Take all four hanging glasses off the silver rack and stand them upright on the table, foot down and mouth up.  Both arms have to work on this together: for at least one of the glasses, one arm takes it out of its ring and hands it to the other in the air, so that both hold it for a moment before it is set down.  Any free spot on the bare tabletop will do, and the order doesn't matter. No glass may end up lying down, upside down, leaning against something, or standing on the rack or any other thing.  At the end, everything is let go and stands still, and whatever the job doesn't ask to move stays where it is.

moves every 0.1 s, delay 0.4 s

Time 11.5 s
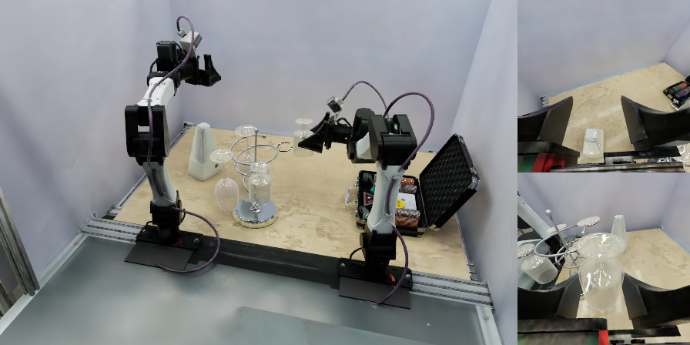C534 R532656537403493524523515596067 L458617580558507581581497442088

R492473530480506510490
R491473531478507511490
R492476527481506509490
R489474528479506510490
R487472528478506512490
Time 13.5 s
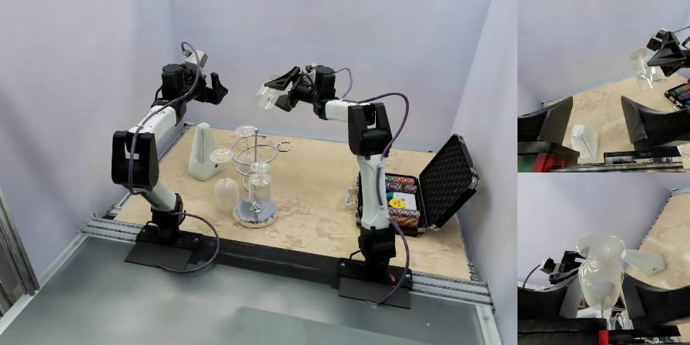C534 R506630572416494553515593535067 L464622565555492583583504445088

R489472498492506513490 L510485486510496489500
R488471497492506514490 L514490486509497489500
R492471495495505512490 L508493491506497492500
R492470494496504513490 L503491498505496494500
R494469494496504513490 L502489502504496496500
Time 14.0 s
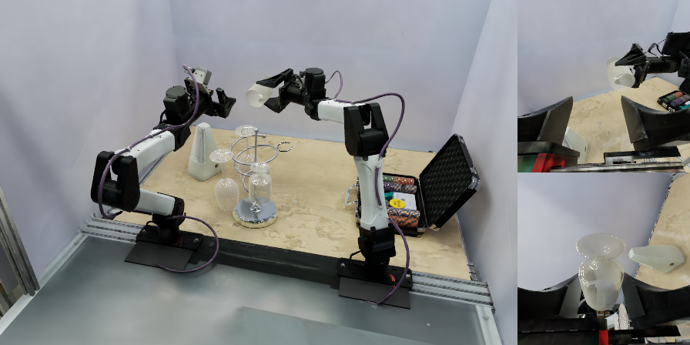C534 R499630573420498560508599514067 L471624551555473579583505444088

R494469494496504513490 L506492502503498497500
R493469492497503512490 L508493500503500498500
R496470492499503510490 L506495501
R498469492502502509490 L504493503503500499500
R499467491504501508490 L504491504
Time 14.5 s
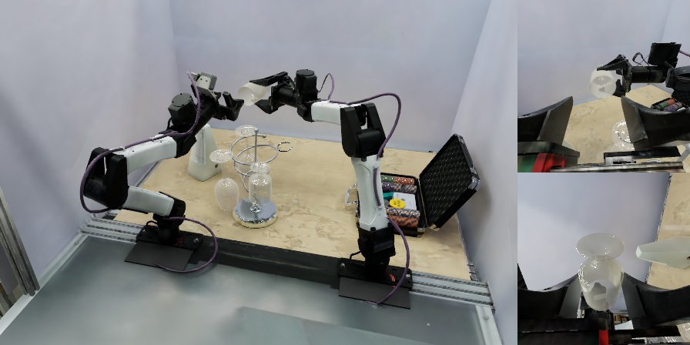C534 R493629572424500565499600499067 L477624547554466577582501443088

R499466490505500508490 L504491505503500500500
R498466489505499508490 L505489504
R499466489506499507490 L503487503503500499500
R502467490506499507490 L501483500504500498500
R504467492507500506490 L499479498505500497500
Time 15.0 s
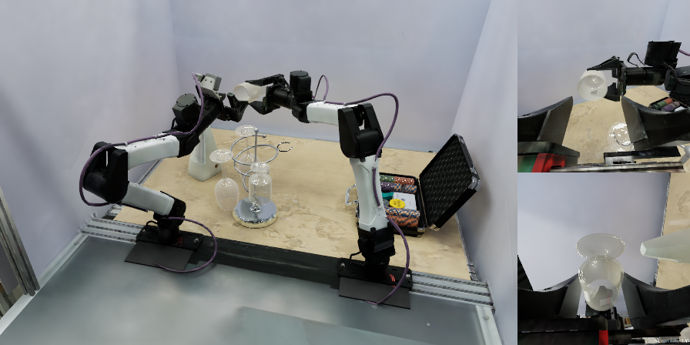C534 R489629571425501567495600492067 L481625548555468577581501442088

R505467493507500506490 L498477497506500497500
R505467493507500506490 L498477497506500497500
R505467492507500506490 L498477497506500497500
R505467492507500506490 L498479497505500497500
R505469493508500505490 L499484497504500498500
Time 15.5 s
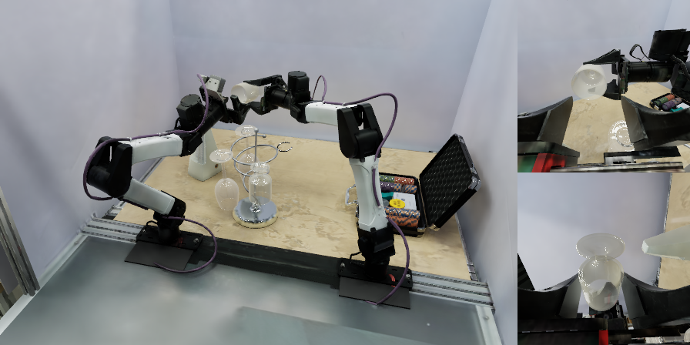C534 R488629570425501566493599490067 L482629550556472578581501442088

R504471493507500504490 L499491498503500499500
R503478494506500503490 L500497499
R502488497503500501490
R501498500
R499505503 L501502500
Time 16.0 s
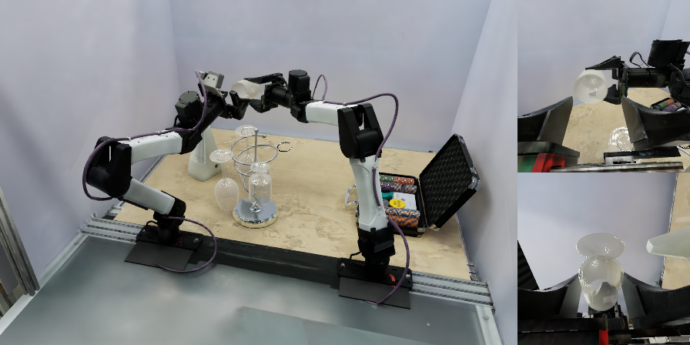C534 R488626570425498566490599492067 L482624550555468577581502442088

R499508503 L501503500
R499507503 L501503500
R499508503 L500503500
R499508503 L500502500
R499509503 L500503501
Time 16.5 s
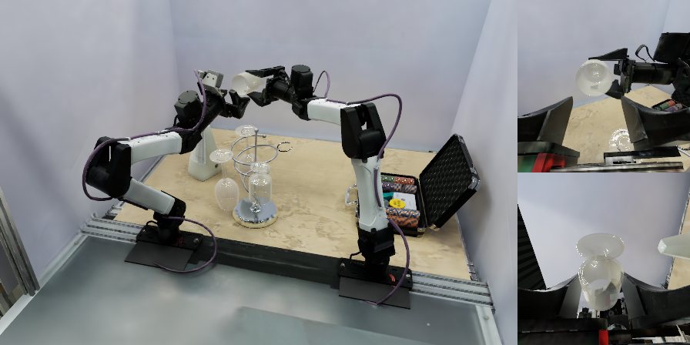C534 R489619568425492566487599498067 L482623550555466576582503442088

R499509503 L500502501
R499509503 L500503501
R499507502 L500502501
R499506502 L500502501
R499506502 L500502501
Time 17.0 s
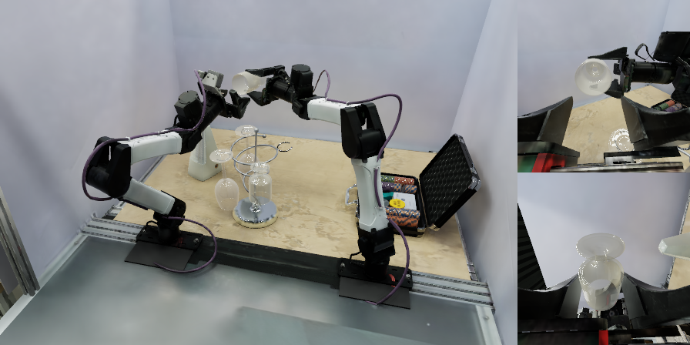C534 R489619568425492566487599498067 L482623549555466576581503442088

R499505502 L500502501
R500505502 L500502500
R499504502 L500502500
R500503501 L500502500
L500502500
L500502500
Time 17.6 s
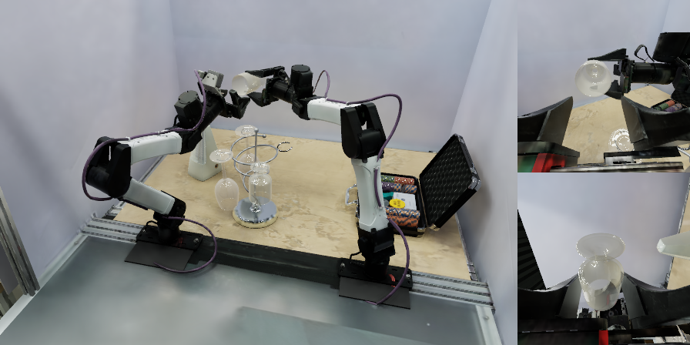C534 R489620568425493566488599496067 L482623549555466576581503442088

L500502500
L499498505500498499500
L497493510501496498500
L502489519501495498500
L506483525502494497500
L512476529503496497500
L515475529504498498500
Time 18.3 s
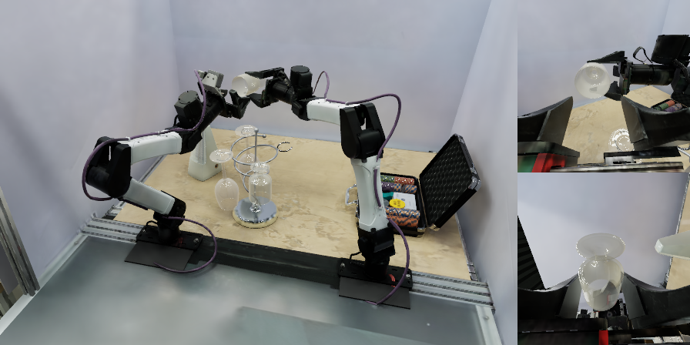C534 R489621569425494566488599496067 L482623550555466576581503442088

L511478524504498498500
L505475517505498497500
L499479510504498497500
L498485506503498498500
L497489503503498499465
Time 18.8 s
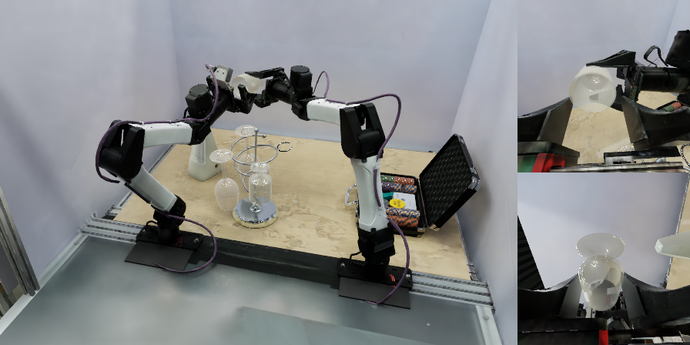C534 R489621569425494566488599496067 L488623559554470579583502444088

L497490503502498499465
L497490503502498499475
L498490502502499499486
L498490502502499499486
L498490502502499499486
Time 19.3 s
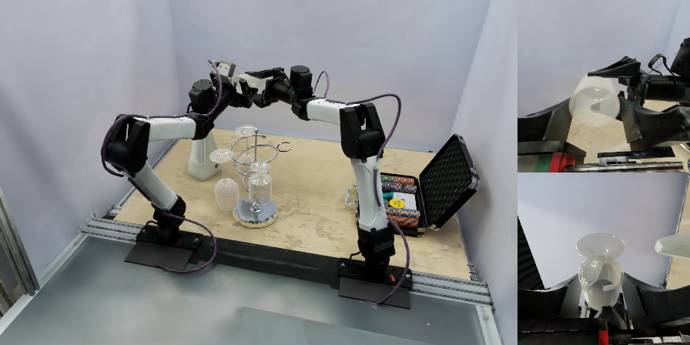C534 R489621569425494566488599496067 L489621562553469579583502444079

L498490502502499499490
L497491502502499498490
R500502500 L497492502502499498490
R499503500 L497493501502498498490
R499503500 L497493501502498498490
R499503500 L496494501502498498490
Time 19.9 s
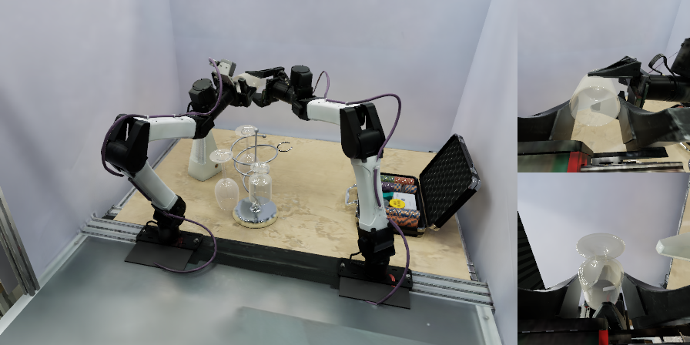C534 R489620569425493566488599497067 L489620562554469578583503444068

R499503500499500500522 L496494501502498498490
R499503500499500500522 L497494501502498498490
R499503500499500500519 L497494500502499498490
R499503500 L500494497
R499503500 L503494496502502499490
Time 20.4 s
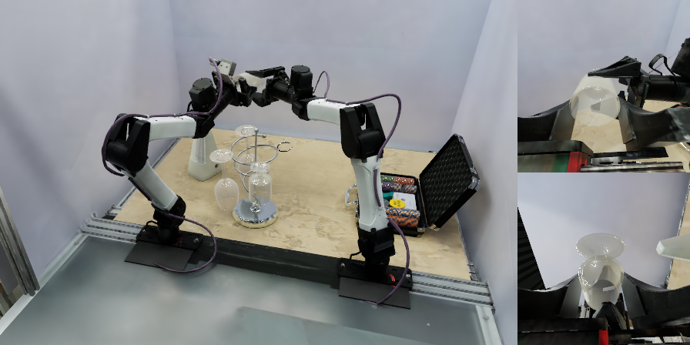C534 R489620569426493567488599497067 L489620563554469578583503444068

R499503500 L503496496
R499503500 L503497496
R499501498500499500500 L503499496
R498499496501498500500 L503499497
R504499494 L502499497
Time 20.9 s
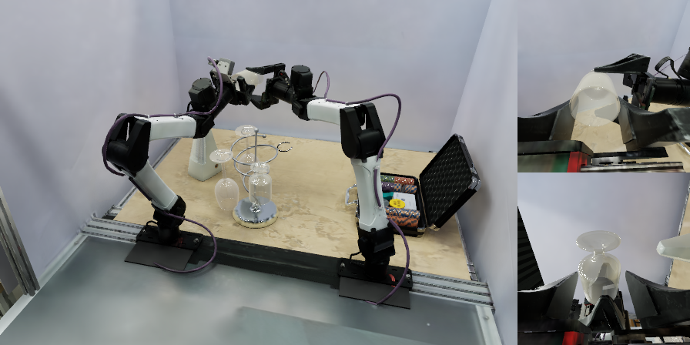C534 R489620569426492567488599498087 L487619564550467580585502447068

R510499492 L501499498
R520505482499498499500 L503502498499502501490
R529506474498498498500 L504505498498503502490
R523504476499498498500 L503503498
R524505478498498495500 L498506501497501501490
R523507480498499491500 L494510503494501502490
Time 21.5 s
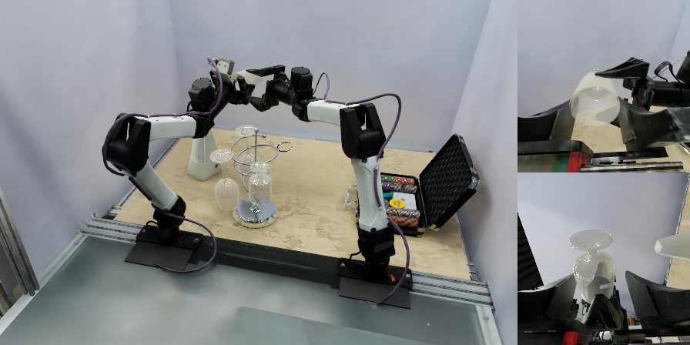C534 R489621569425493566488599497087 L487618564550467580585502447068

R524507474498500484500 L483516510489500505490
R523500468499500479500 L473520515484500507490
R515494463501499478500 L464519519482498508490
R507496459500497478500 L462520518481499509490
R502500461499497478500 L465524516481500509490
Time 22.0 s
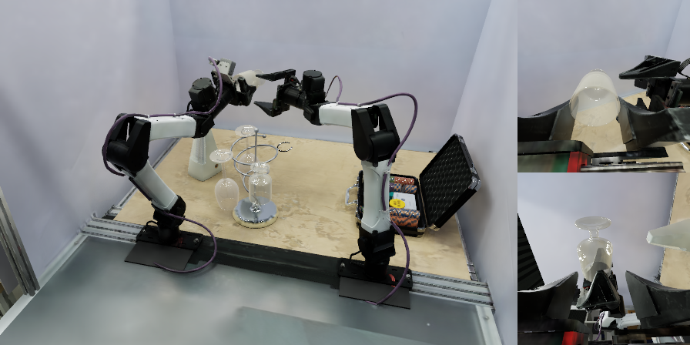C534 R498623560425498566492600494088 L488620564554470579583503445068

R498502461499497478500 L466527514480500510490
R496502458500497479500 L466529514479500510490
R498501457501497479500 L466529515478500511490
R501500470501499484500 L477529512482501509490
R502500470502499484500 L476534511481500509490
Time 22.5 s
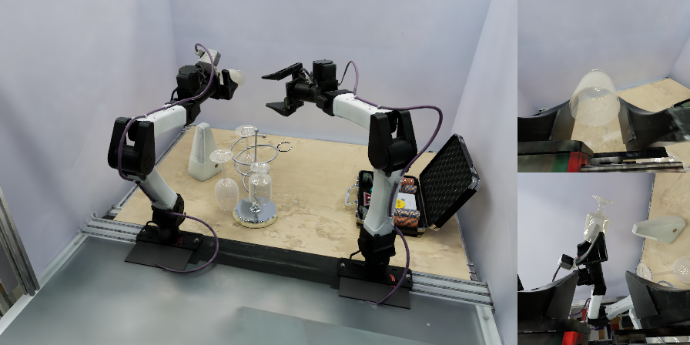C534 R504620548425511565512599497088 L473620571550484585587503450068

R502503468501500483500 L473536510480500510490
R501506460501499480500 L465533512480499511490
R501504455502499480500 L457532513480497511490
R504503455503499479500 L457536509479497511490
R506507458502500479500 L462540506477499510490
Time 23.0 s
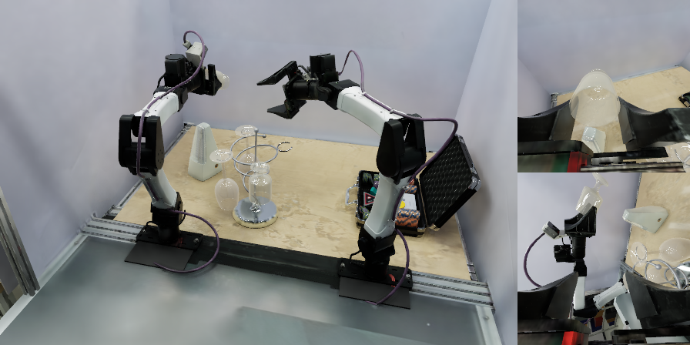C534 R503618533425524562531595500088 L459622577547501589588503453068

R507513462501501478500 L462542504477498509490
R508519464500501478500 L462544502477498509490
R509521468499502478500 L465544500478497507490
R510522470500503478500 L467547497477497507490
R511522471500504477500 L469549494477497507490
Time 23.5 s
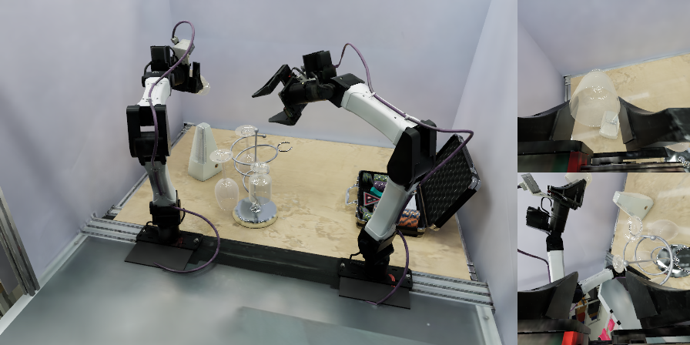C534 R501619516429537559550587505088 L443626583539521590591506459068

R512521475501504479500 L472547492478498506490
R513523478501505478500 L473552488477497506490
R514524481502507478500 L474555484476497506490
R514523484502507479500 L478553483477497505490
R512524486502508479500 L480555479476498505490
